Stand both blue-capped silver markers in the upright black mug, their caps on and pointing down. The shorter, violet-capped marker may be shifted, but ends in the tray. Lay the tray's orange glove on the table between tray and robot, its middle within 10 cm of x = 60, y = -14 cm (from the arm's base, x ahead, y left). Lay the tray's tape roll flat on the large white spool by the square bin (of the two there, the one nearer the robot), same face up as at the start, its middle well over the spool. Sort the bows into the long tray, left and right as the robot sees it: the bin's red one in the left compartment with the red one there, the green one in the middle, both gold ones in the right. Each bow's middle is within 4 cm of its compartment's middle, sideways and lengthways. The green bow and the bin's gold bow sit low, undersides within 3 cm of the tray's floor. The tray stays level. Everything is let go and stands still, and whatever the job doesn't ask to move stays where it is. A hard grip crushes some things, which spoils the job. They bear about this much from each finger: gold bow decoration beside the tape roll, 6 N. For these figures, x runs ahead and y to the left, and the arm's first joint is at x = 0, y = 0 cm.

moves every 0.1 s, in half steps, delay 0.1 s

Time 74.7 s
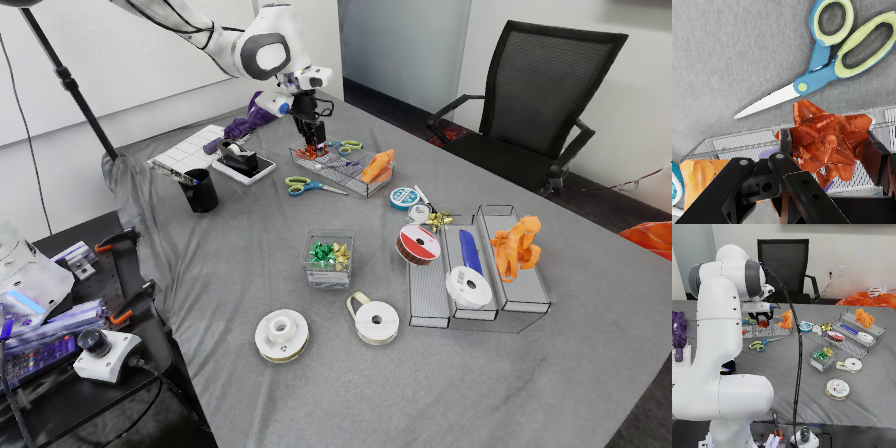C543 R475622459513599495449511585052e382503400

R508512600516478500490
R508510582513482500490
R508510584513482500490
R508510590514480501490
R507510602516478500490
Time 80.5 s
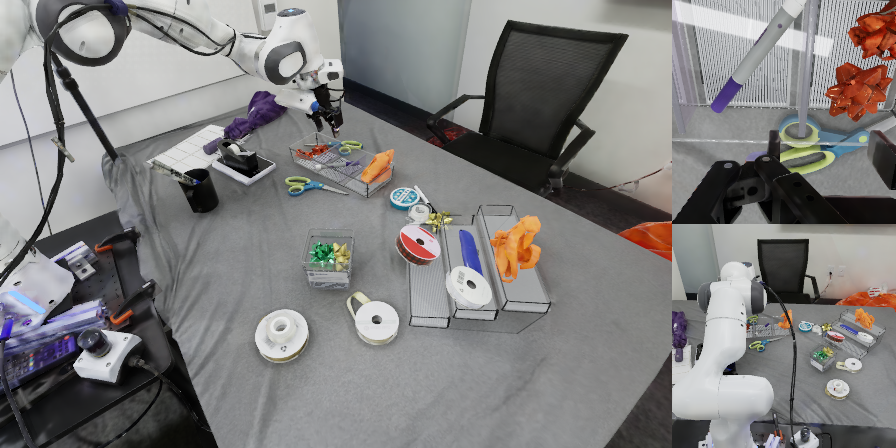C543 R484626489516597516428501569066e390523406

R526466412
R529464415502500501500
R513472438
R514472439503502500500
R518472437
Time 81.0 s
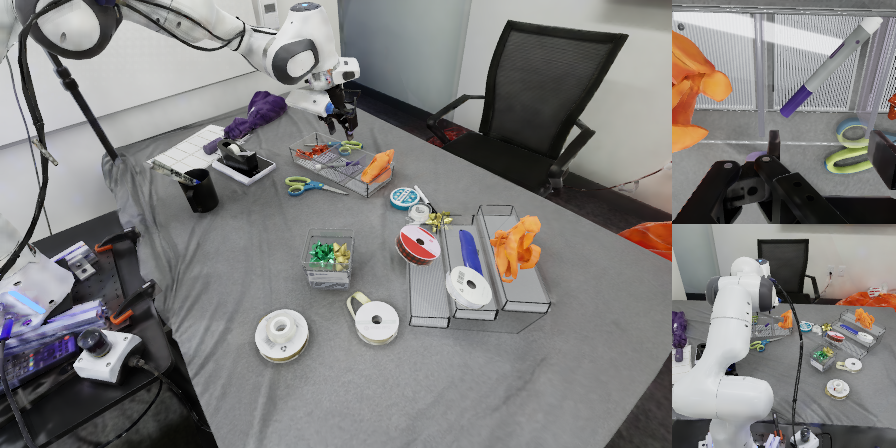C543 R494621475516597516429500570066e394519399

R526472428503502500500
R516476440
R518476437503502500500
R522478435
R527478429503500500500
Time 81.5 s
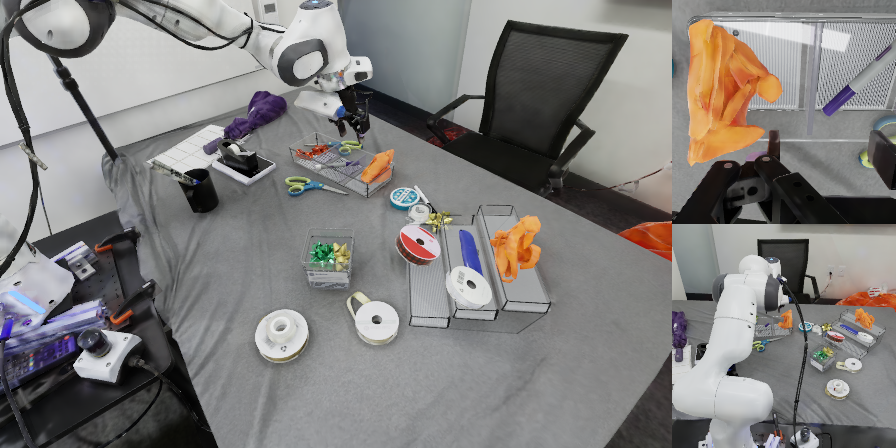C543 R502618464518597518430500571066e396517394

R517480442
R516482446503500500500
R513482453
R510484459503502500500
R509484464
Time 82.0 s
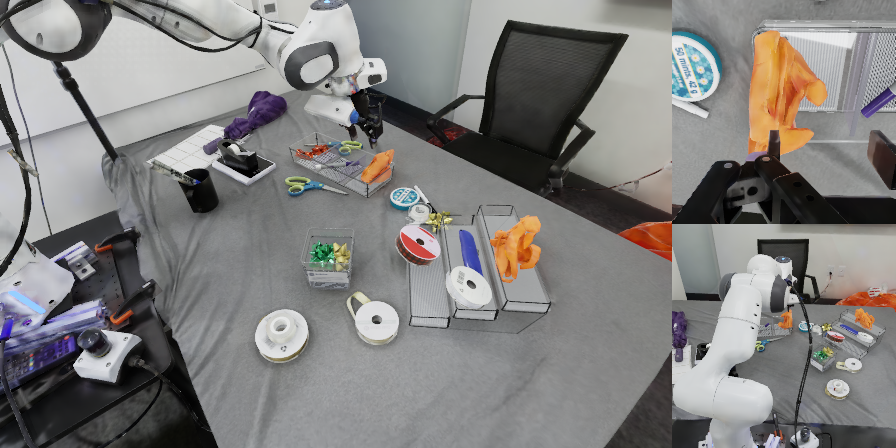C543 R509616453519596519430500571066e398516389

R506484468
R502486476
R501486480
R498486483
R500486484
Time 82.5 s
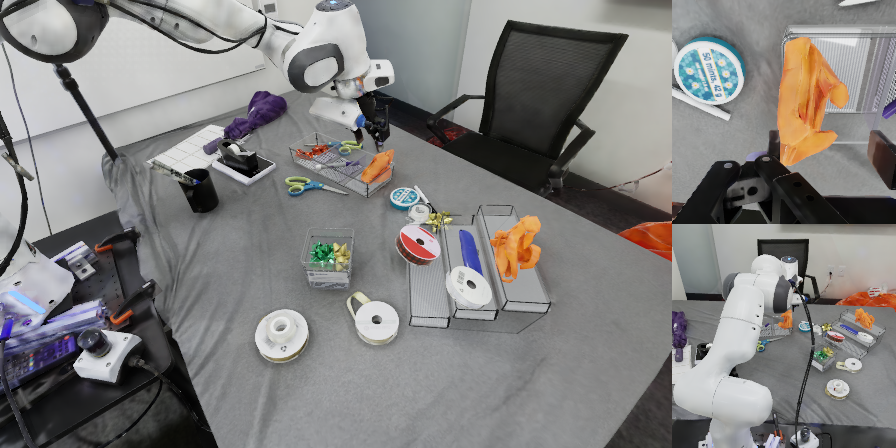C543 R512615448520596519430500572066e399516386

R501486483502500501500
R501488483
R497488487
R494490492
R490490497
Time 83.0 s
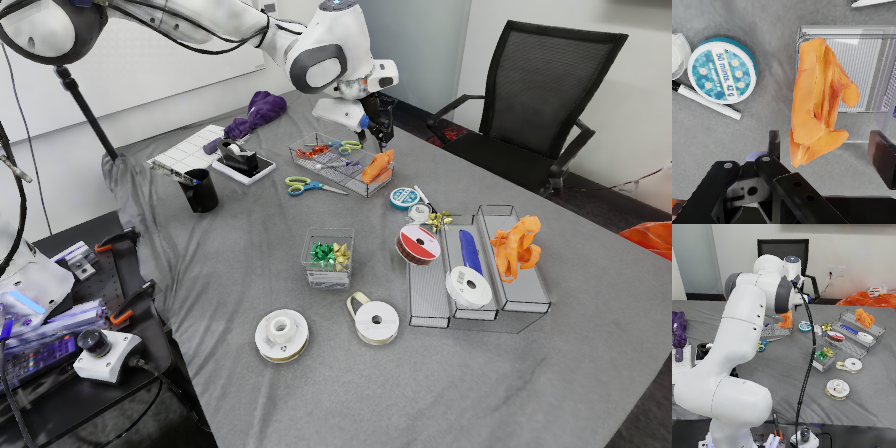C543 R514615445520596520430500572066e400516385

R488492498
R488492498
R490492497
R490492497
R490492497
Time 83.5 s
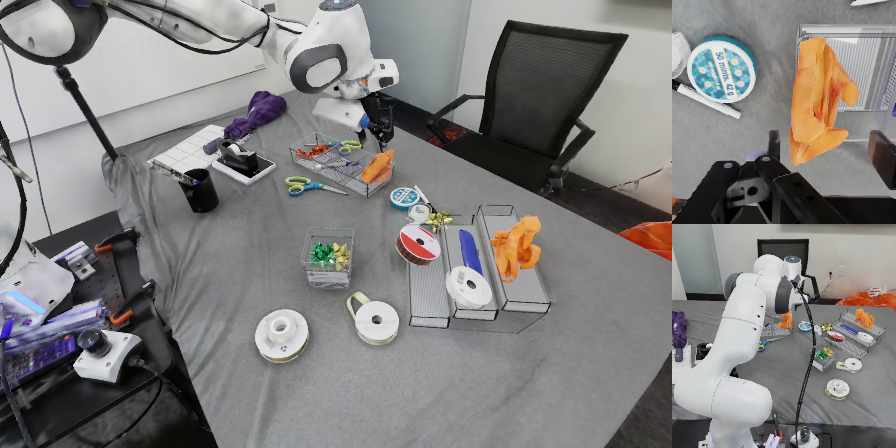C543 R514614446520596520430500572066e400516385

R488496495
R489500494
R491502495
R495502496
hold
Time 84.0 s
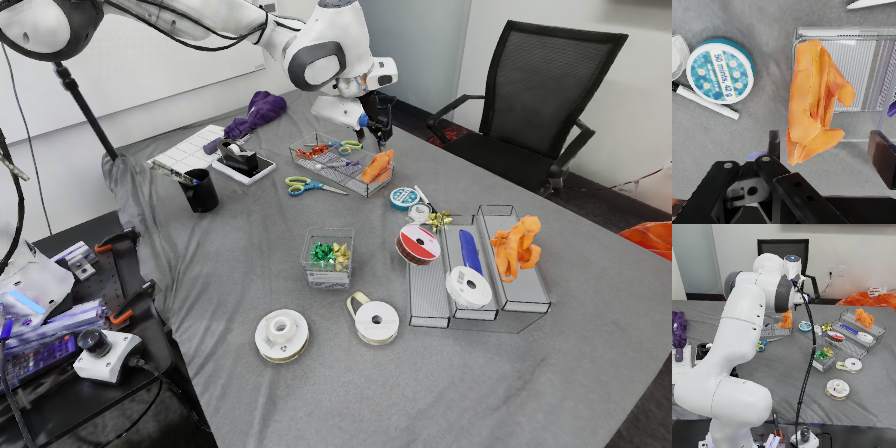C543 R513613445520596520430499572066e399515385

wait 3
R505516504
R508532509
R513552513
R517564517
R522558521
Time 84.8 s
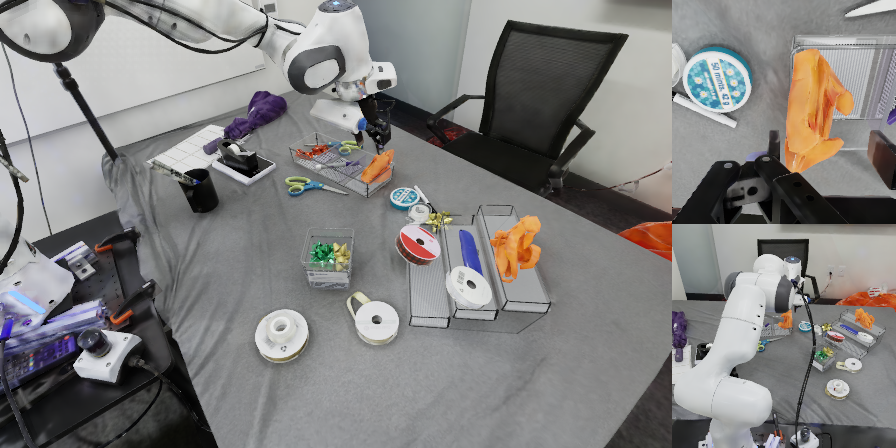C543 R512617445518596520430498572066e400515385

R529552524502502494500
R532544527504502493500
R532538527502502491500
R531534528504500493500
R530528527502500494500
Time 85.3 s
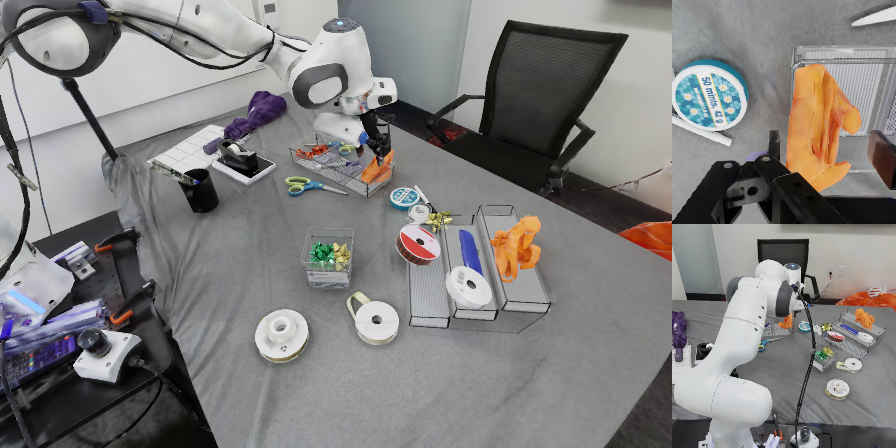C543 R512624445517597519430498572066e402520386

R529526524502502494500
R528528523501502493500
R528528523501502493500
R526528522501502493500
R526522522501502493500
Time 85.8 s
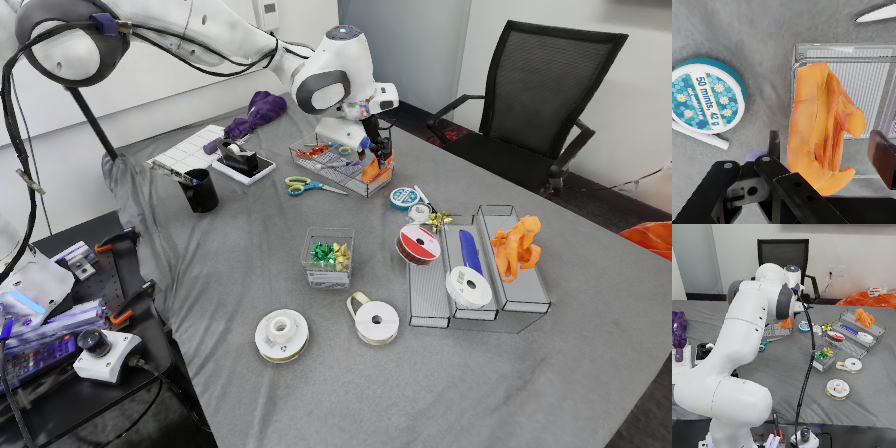C543 R513627446517597520430498572066e403524387

R526518519501502493500
R524514518501502493500
R523512516501502493500
R523510516501502493500
R521512515501502493500
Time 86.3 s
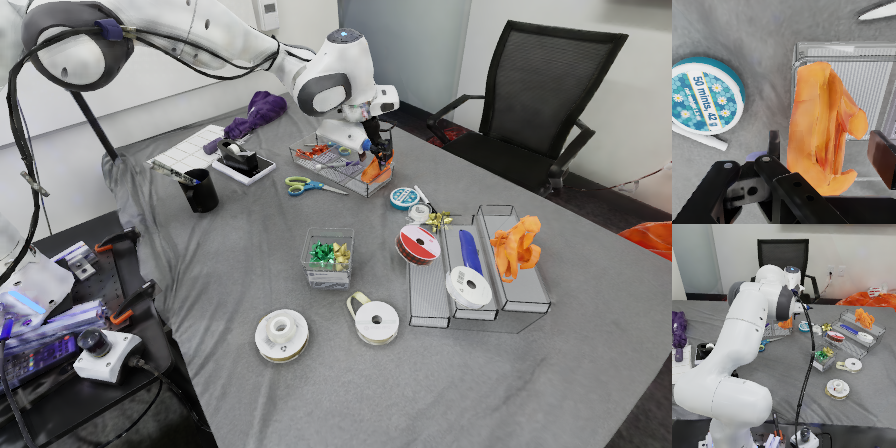C543 R514629447517596520430498572066e403525387

R520510514501502493500
R515508510
R510504503
R506498499
R503496497
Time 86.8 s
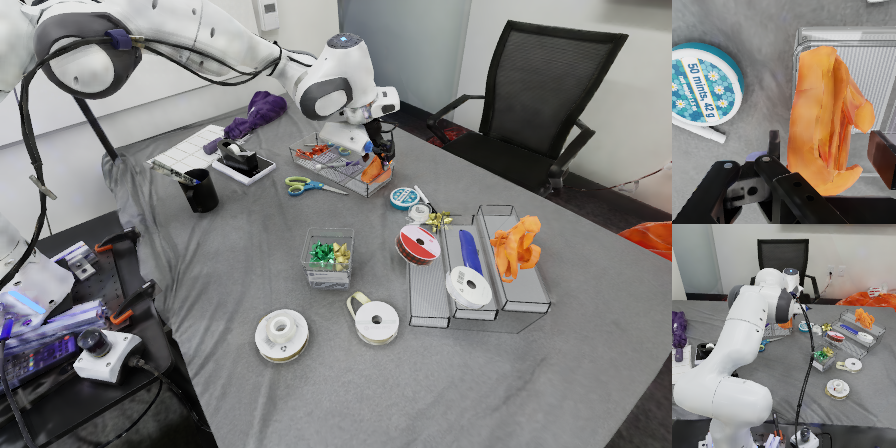C543 R516631449520596521430499572066e404528388

R501496496
R498498496
R495500496
R495500496
R495500496
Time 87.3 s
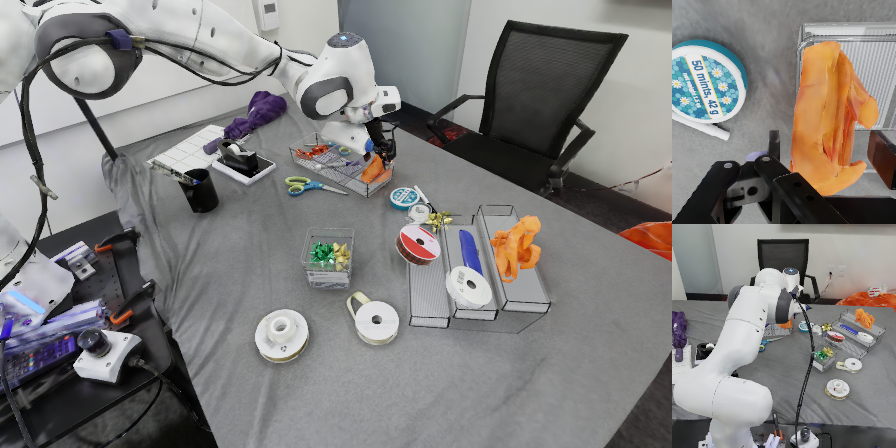C543 R517630449521596520431500572066e404529388

R494500498
R494500498
R494500498
R496500499
R496500499
R496498499
R496498499
R496498499
R497496500
R497496500500500503460
R498496499500500503460
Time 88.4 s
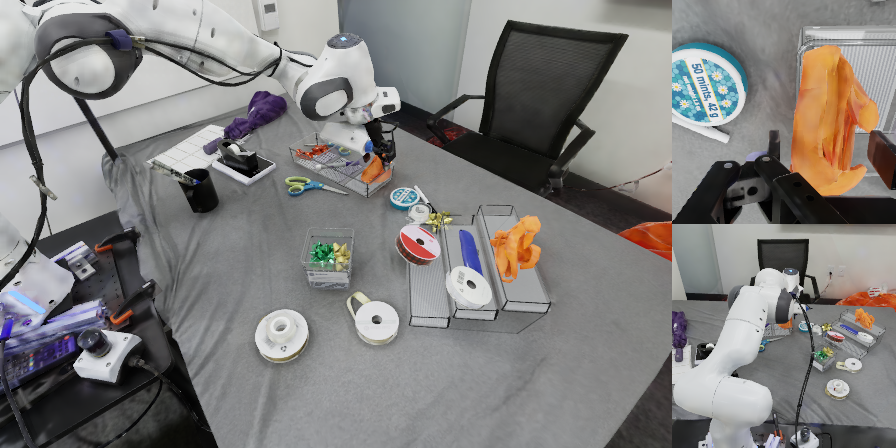C543 R517631449521596520431500572064e404529388

R498496499500500503460
R497498500500500503460
R498498499502500501460
R500500500502500501464
R500500500500500500464
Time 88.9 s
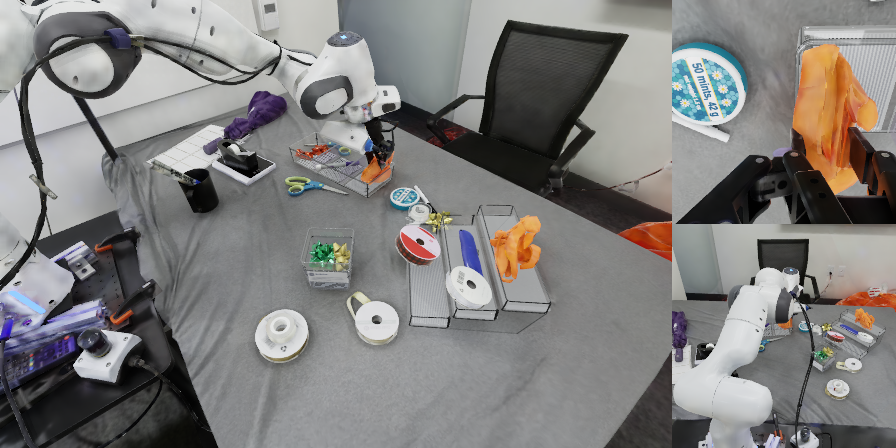C543 R517630449520596520431500572036e403528388

R500502500500500500464
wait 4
R500476500
R500450500
R498412499
R497384497
R474396478499510502490
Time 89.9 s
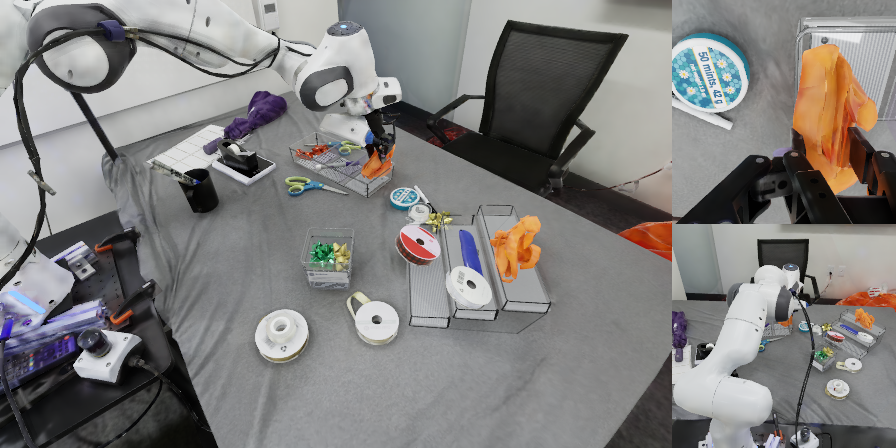C543 R517623449521596520431500572036e402525388

R448418459499522502490
R448458459499518502490
R437486448497524500490
R431500443498528499490
R426506436498532496490
